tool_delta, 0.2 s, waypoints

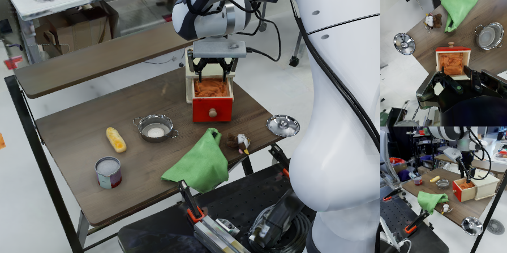R 60 828 1108, 0 100 4, -100 0 -3, 64. Camera 954, 0 68 74, 100 0 0

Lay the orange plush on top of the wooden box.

R500500504500500500501
